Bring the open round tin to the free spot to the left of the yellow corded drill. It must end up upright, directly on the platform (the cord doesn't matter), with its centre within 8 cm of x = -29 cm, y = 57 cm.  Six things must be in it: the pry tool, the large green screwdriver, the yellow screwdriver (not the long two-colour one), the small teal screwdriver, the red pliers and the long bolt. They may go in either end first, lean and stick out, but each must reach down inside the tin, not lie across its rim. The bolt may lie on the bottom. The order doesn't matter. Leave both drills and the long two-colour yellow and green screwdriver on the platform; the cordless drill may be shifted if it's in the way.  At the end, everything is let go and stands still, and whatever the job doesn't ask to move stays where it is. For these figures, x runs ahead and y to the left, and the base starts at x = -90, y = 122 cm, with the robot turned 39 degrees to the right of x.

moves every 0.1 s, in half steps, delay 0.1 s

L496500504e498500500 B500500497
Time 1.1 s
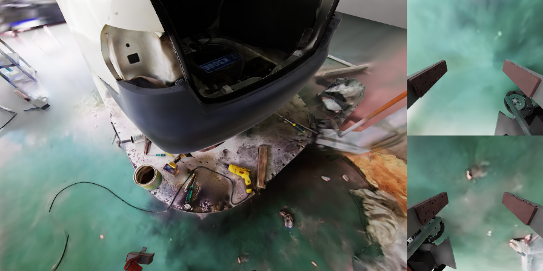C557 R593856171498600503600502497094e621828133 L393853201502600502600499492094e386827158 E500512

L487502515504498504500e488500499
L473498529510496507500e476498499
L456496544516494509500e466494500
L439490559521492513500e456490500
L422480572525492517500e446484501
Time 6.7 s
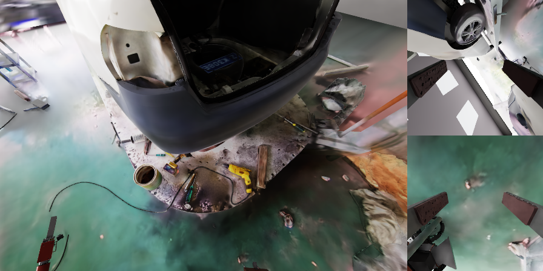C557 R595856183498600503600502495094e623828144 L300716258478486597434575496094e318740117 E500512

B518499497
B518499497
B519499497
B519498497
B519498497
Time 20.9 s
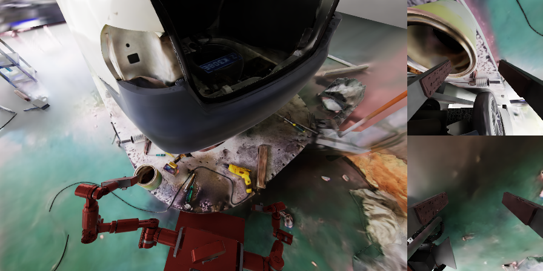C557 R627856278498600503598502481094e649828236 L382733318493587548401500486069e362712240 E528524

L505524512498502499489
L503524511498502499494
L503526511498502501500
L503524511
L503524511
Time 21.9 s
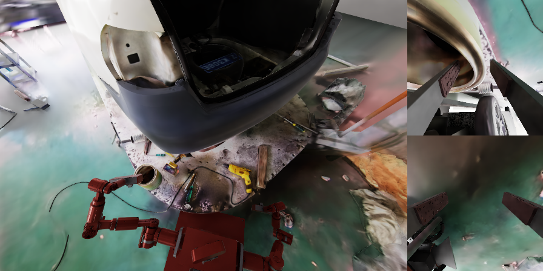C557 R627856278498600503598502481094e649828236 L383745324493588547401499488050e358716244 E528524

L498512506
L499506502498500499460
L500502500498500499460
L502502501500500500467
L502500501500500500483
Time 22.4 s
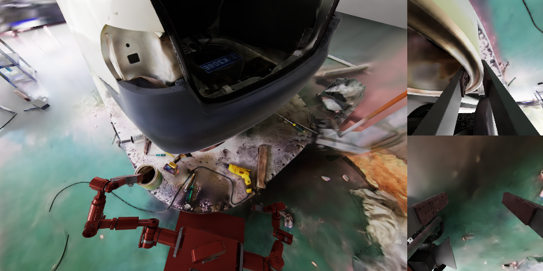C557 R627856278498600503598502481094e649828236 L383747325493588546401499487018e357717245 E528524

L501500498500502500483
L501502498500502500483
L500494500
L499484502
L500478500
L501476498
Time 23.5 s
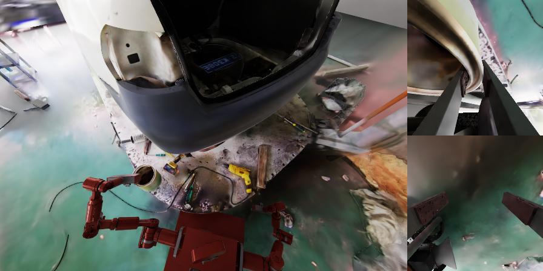C557 R627856278498600503598502481094e649828236 L384739323496589545400499494017e360714244 E528524

L505480483502514499490
L503488490501508498490
L501496498
hold
hold
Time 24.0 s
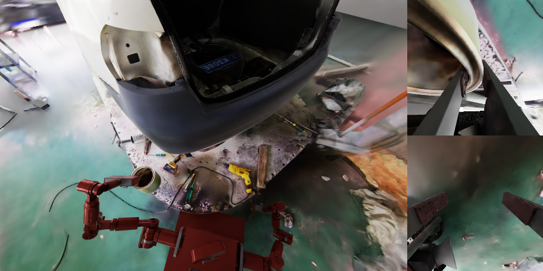C557 R627856278498600503598502481094e649828236 L384736321500589546400500501017e361713243 E528524

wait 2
L506498500e502496499
L521490500500504500490e513486497
L539480501500508500490e526474497
L560472500499512502490e540462497
L582466503499516502490e555452497
L604462507500518500490e568448501
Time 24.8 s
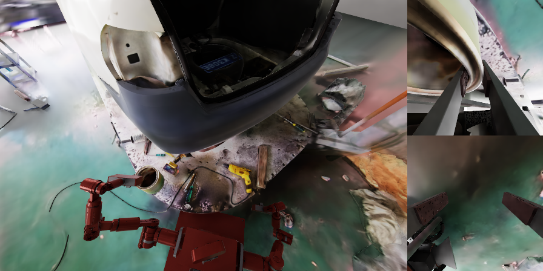C557 R627856278498600503598502481094e649828236 L395731321503589546400499508017e368707243 E528524

L622462510500520500490e582446503
L640464511501524502490e594446506
L656470513501528502490e605450511
L673478514500530500490e614456516
L684488512500530500490e621464520
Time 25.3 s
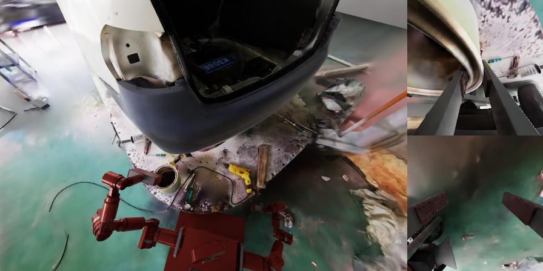C557 R627856278498600503598502481094e649828236 L432722323513589544405499531017e391694245 E528524

L691500508502532501490e625476523
L694514505502532501490e625486523
L692526498500532500490e623498527
L683536492498532499490e620506526
L668544487498530501490e610514523
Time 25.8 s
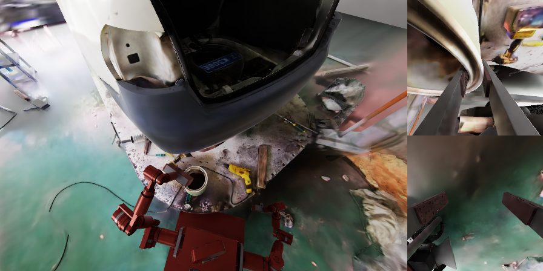C557 R627856278498600503598502481094e649828236 L482725324525589539418498558017e423689250 E528524

L652546483498528499490e598520521
L631546479496524499490e581522517
L606542478496520499490e567522513
L576532482498514499490e546516507
L543520489498508499490e526510503
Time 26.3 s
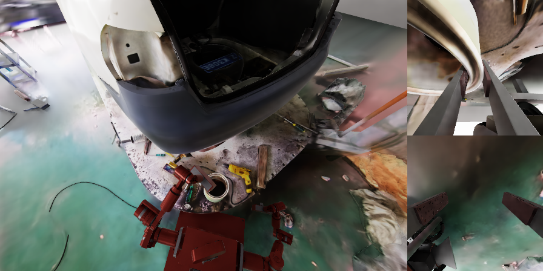C557 R627856278498600503598502481094e649828236 L517736319533589530433500575017e445694255 E528524

L516506496e508504502
hold
hold
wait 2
L499512502
L501522502
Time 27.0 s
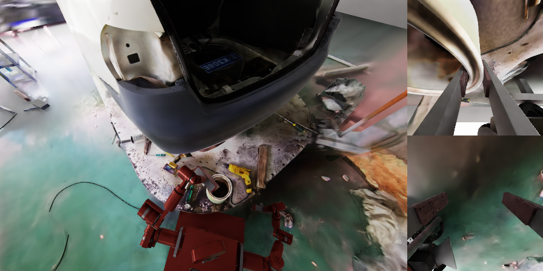C557 R627856278498600503598502481094e649828236 L521738318534590528435501576017e448695255 E528524

L502524501502500501490
L502524501
L500522500502500501490e481494503
L500522500e477494506
L500520500502502501490
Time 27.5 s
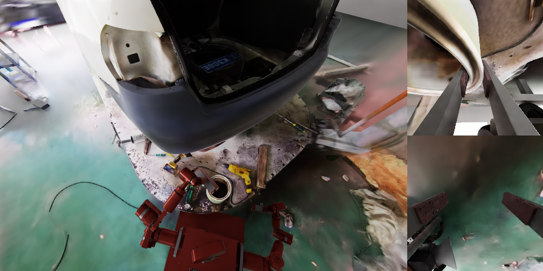C557 R627856278498600503598502481094e649828236 L521745319534589529435500576017e445694254 E528524

L499516502
L500510500
L498510499
L498508499502502501524
L500504500502500501524e492500506
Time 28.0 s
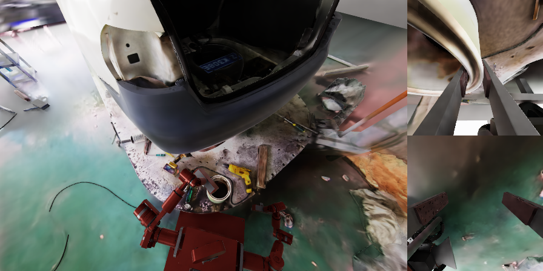C557 R627856278498600503598502481094e649828236 L521747319535589530435500576021e443693253 E528524

L500500500499500502515e495500509
hold
hold
hold
L497492497
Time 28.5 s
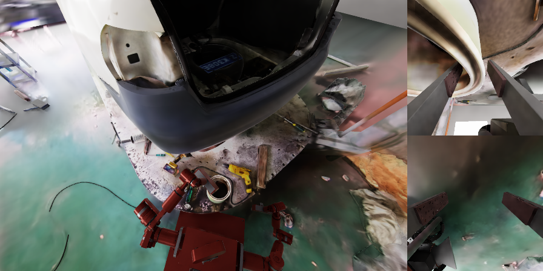C557 R627856278498600503598502481094e649828236 L521747319535589530435499576041e443693254 E528524

L493484494501500498500
L491480493
L490476493502500499500
L490476493
L490474493504500499500
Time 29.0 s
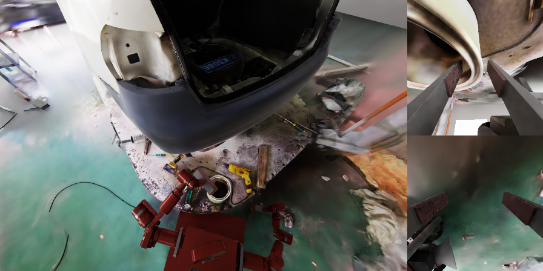C557 R627856278498600503598502481094e649828236 L520743317536588531435499576041e441692252 E528524

L489474495506498500500e481496495
L489474495506498500500e482496497
L490474497506498500510
L490474497506498500510
L490474497508498500500
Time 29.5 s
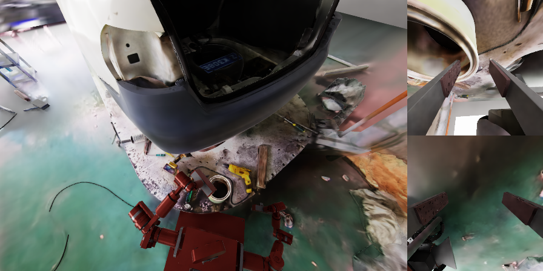C557 R627856278498600503598502481094e649828236 L517736316535586536434495575049e438691250 E528524

L488472499511498499500
L488472499511496499500
L490474499508496500500
L492474500510496501500
L491474502510496501500
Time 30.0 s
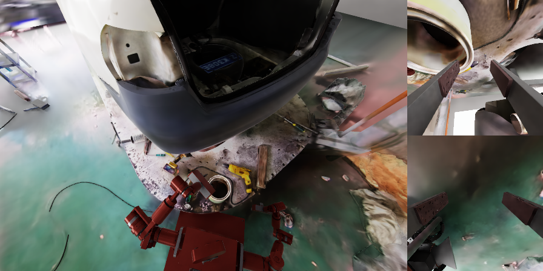C557 R627856278498600503598502481094e649828236 L514729315535582545432489573050e436690245 E528524

L489474501510496501500e490498491
L489474501512496501500e488498490
L492474500512498501500
L490474499510498501500
L494484500506498500500
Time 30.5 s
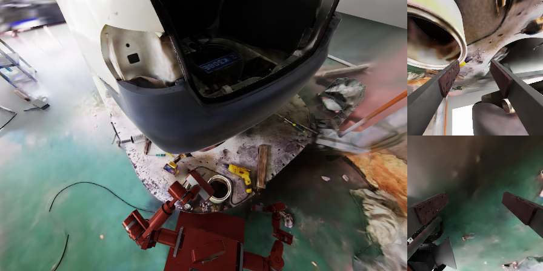C557 R627856278498600503598502481094e649828236 L511723316532578554430481569050e435690241 E528524

L498494501
hold
hold
L505508512498498499500e505502512
L516526540494494498500e517506544
L530552577488490497500e531514581
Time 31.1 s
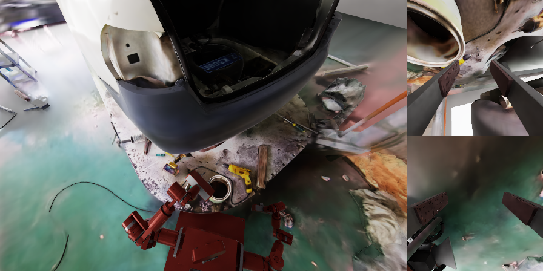C557 R627856278498600503598502481094e649828236 L512722318532577556428481567050e435691243 E528524

L543582604485486494500e543526612
L551610614481482493500e549542626
L552624610479482492500e551558629
L550636602479482492500e551572622
L544630581483484493500e544574602
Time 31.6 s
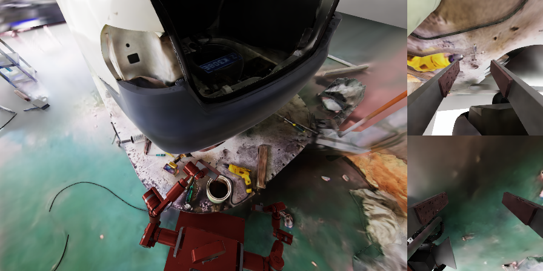C557 R627856278498600503598502481094e649828236 L523746346530582548418497557050e445699270 E528524

L534610557487488496500e533564576
L520570533490492497500e522544546
L507528512e510518517
L501504502
hold
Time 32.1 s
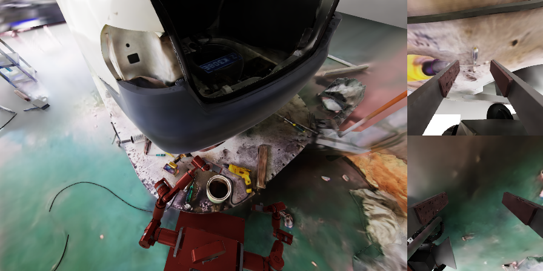C557 R627856278498600503598502481094e649828236 L529765356529585543414504550050e452711285 E528524

hold
hold
L501512502501504502483
L503524503501506504483
L503526503501506504492
L503526505501506502500
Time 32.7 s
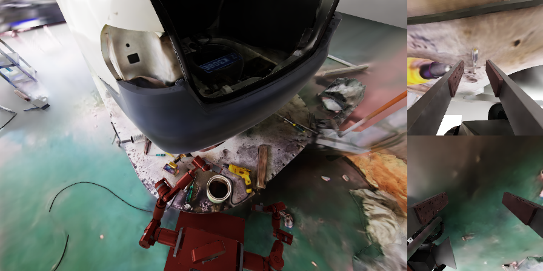C557 R627856278498600503598502481094e649828236 L530768357529585543415502552035e452712286 E528524

L505526505501506502500
L505526505
L505522505
L502518507502500501500
L503514505
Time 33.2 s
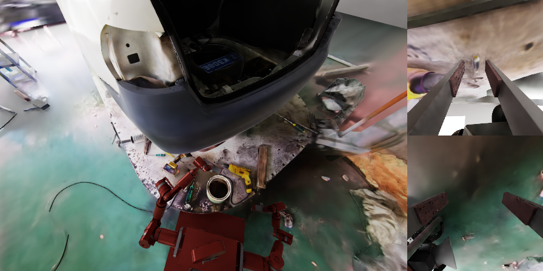C557 R627856278498600503598502481094e649828236 L531774358529585543417500555034e452713287 E528524

L503512503
L501506502e495506509
Le495506509
L499502502502500501467
L500502500502500501467
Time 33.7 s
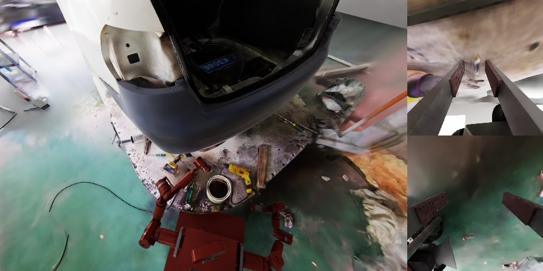C557 R627856278498600503598502481094e649828236 L532775359529585544417500555026e452714288 E528524

L499502498500500500482
L498502499500500500489
L500502500500500500489
L500500500500500500489
L492498500
L485498502499500502490
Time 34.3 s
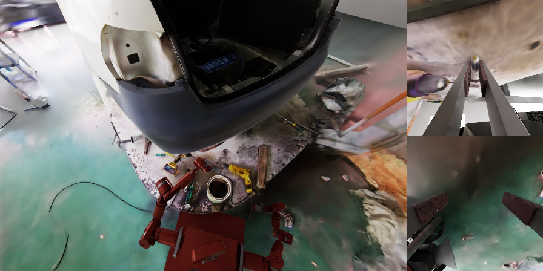C557 R627856278498600503598502481094e649828236 L532775359530584545417500555011e451713288 E528524

L478494504
L478490504501498502490
L487494503
L489488503501496498490e486498504
L486480504499494496490e480494505
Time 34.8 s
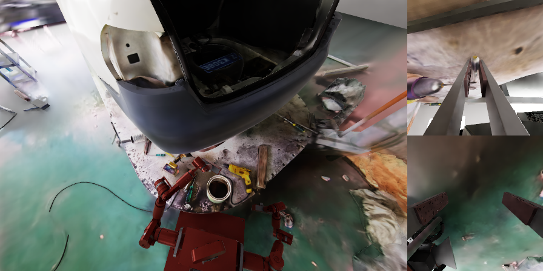C557 R627856278498600503598502481094e649828236 L527775359527585545416498555011e449712288 E528524

L490474506500492492490
L495472505501488490490
L499472504501488488490
L501472502501488488490
L501470502499488487490
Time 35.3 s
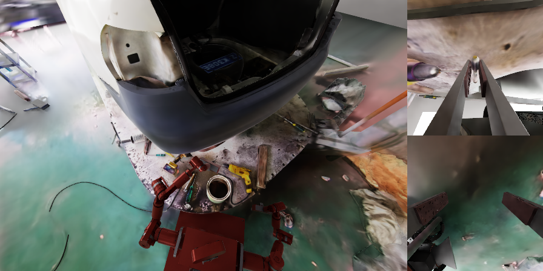C557 R627856278498600503598502481094e649828236 L525769359529583547412505547011e446710287 E528524

L503470503499488487490
L501482502500492494490
L502492501
hold
hold
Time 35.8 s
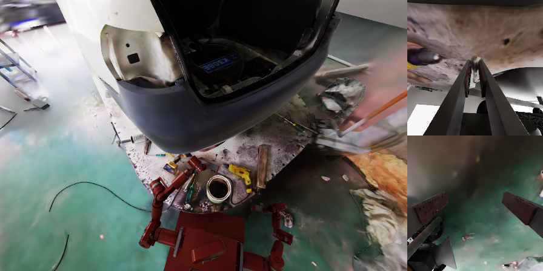C557 R627856278498600503598502481094e649828236 L525764360531582548409511540011e445707285 E528524

hold
L505476495508508500490e495490488
L519420476524524505490e490468462
L533362451541538509490e484452431
L537336434551542512490e481446412
L533352428549538512490e483454414
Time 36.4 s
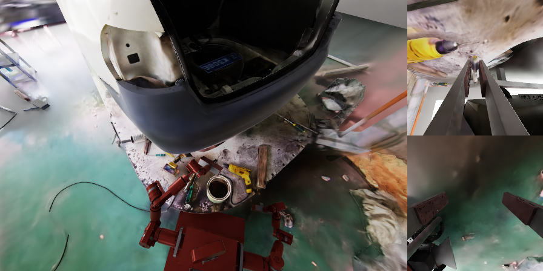C557 R627856278498600503598502481094e649828236 L530744353538572558419496558011e443702277 E528524

L521406448533524509490e485472442
L507460477513510504490e494490476
L501494496
hold
hold
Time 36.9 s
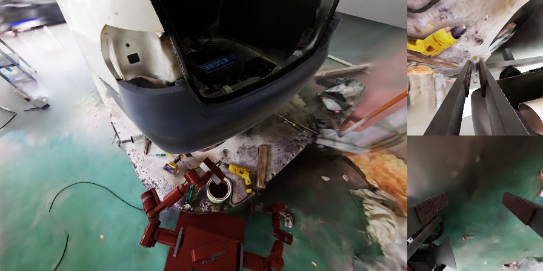C557 R627856278498600503598502481094e649828236 L534728344544563565429479568011e440696266 E528524

hold
Le498500499
L499500496501506504490e496500501
L497500489504512509490e494498500
L497502482506516514490e492498500
L496502478507520519490e489498501
L495500474509526521490e487498503
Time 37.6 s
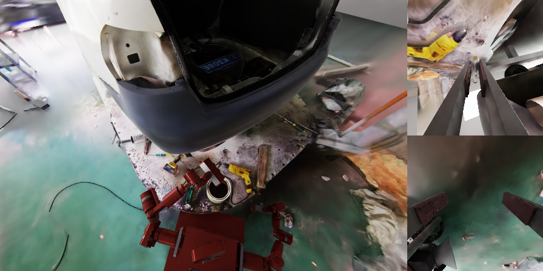C557 R627856278498600503598502481094e649828236 L533729341544564563439471573011e439696266 E528524

L494500469510530524490e483498501
L493500467511532526490e483498501
L491500464511536526490e483498501
L490500462513538527490e479496502
L490500462513540527490e479498502
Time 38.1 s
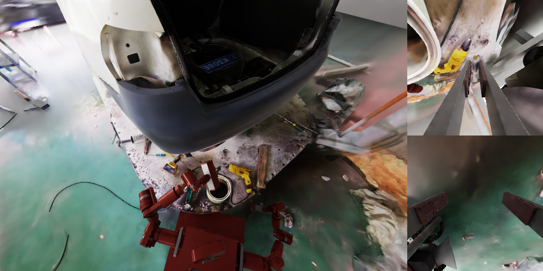C557 R627856278498600503598502481094e649828236 L531729333547569556473451583011e435695266 E528524

L488498461515542527490e479498502
L488496461516540525490e479498502
L486496461516540523490e479498500
L488496463514540523490e479498500
L487496465515538521490e483500501
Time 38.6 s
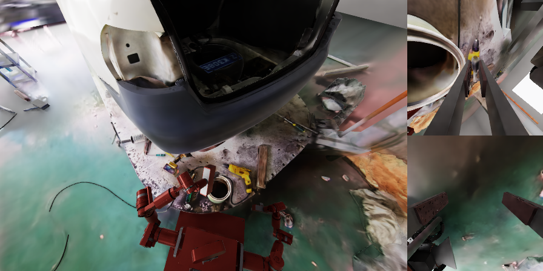C557 R627856278498600503598502481094e649828236 L528729322549573547519438576011e430694267 E528524

L488496468514536518490e483500501
L487498471512532516490e485500502
L489496474511526513490e487500503
L491496481509522511490e491500502
L493498488506516508490e494500500
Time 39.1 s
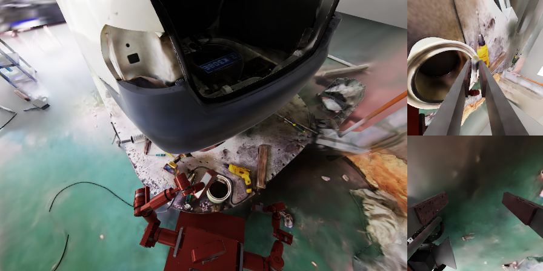C557 R627856278498600503598502481094e649828236 L525728314550576541550436558011e426694267 E528524

L496500493503508503490e496500499
Le498500499
hold
hold
hold
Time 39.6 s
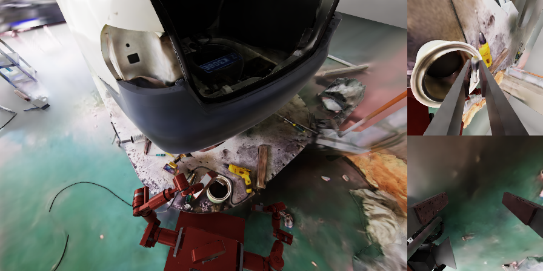C557 R627856278498600503598502481094e649828236 L524728313550577540555436554011e425694267 E528524

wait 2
L505510497506510508490
L508520494510520515490
L508524494512522518490
L508524494512524518490
L508526494510524517490
L510526494510522517490
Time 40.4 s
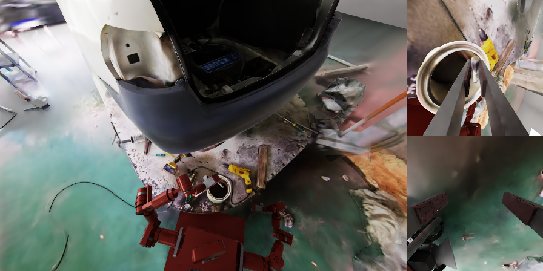C557 R627856278498600503598502481094e649828236 L526732312547579539572440535011e428695269 E528524

L510526494512522518490
L508524494512524518490
L508524494510524517490
L507524496510524515490
L507524496510524515490
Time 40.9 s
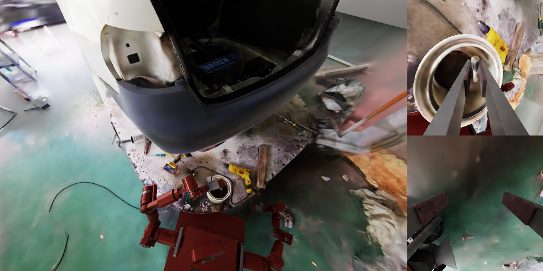C557 R627856278498600503598502481094e649828236 L528738310543583537586450512011e433696271 E528524

L508526494510524517490
L508526494510524517490
L507526496510524515490
L507526496510524515490
L508526494510524517490
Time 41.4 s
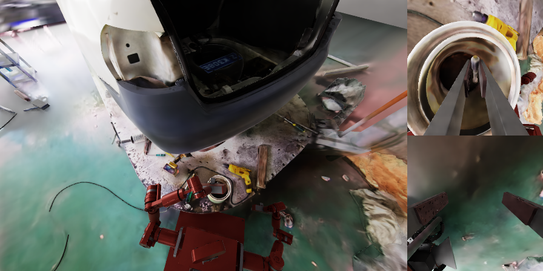C557 R627856278498600503598502481094e649828236 L530745309538585536592464486011e437698273 E528524

L507524496510524517490
L505524495510524515490
L505526495510524515490
L507526496510524517490
L507524496508524517490
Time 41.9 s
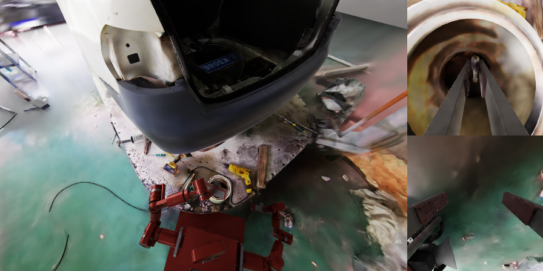C557 R627856278498600503598502481094e649828236 L532751308533587536591481462011e441700274 E528524

L506524493508524515490
L505522495507520512490
L505520497507518512490
L505516497506514510490
L503512497504512507490
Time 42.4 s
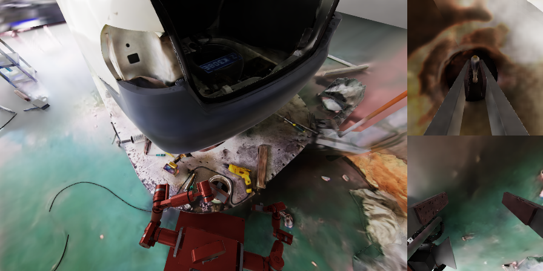C557 R627856278498600503598502481094e649828236 L533757307529589536583496444011e446702274 E528524

L500506500501506504515
L500502500499500502515
L500500500500500500508
hold
hold
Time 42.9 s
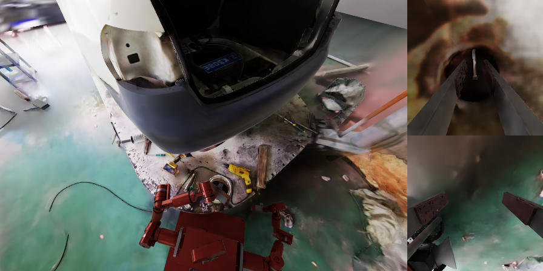C557 R627856278498600503598502481094e649828236 L534758306528589536581499441025e447702274 E528524

hold
L499494498
L495486495
L494480492502498499500
L492476492
